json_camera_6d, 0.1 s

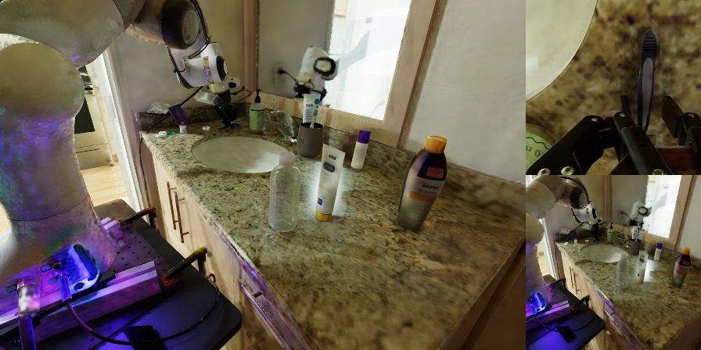R -155 -234 1162, 15 79 59, -71 -33 62, 36. Camera 327, 2 -90 -45
{"arm": {"position": [-0.155, -0.234, 1.162], "rotation": [-0.687, 0.514, -0.513, -0.710, -0.326, 0.624], "gripper": 0.036}}

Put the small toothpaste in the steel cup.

{"arm": {"position": [-0.158, -0.243, 1.153], "rotation": [-0.686, 0.514, -0.514, -0.711, -0.324, 0.624], "gripper": 0.036}}
